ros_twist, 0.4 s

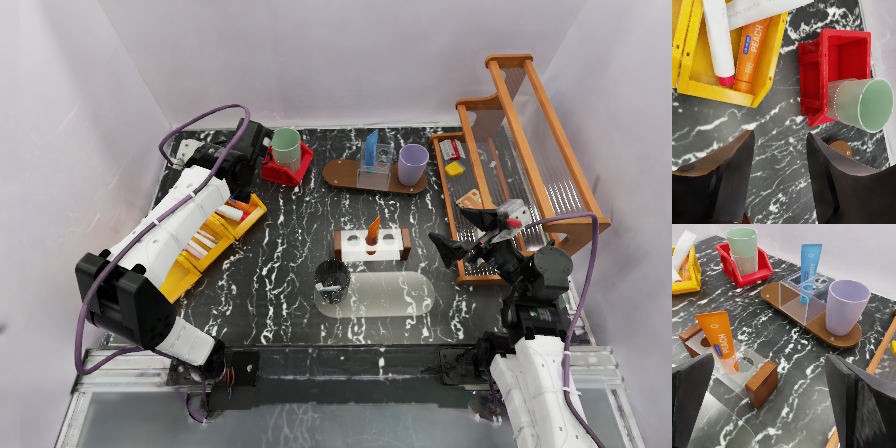R 245 -213 227, 80 60 5, 60 -80 -1, 90. L 375 239 217, 58 47 -67, 82 -33 47, 39. Camera -123 11 849, 51 2 -86, 0 -100 -2

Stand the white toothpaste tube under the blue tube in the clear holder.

right_twist: {linear: {x: 0.000, y: 0.000, z: 0.000}, angular: {x: 0.00, y: 0.00, z: 0.00}}
right_gripper: {position: 0.090}
left_twist: {linear: {x: 0.047, y: 0.096, z: -0.077}, angular: {x: -0.16, y: 0.39, z: 0.23}}
left_gripper: {position: 0.039}
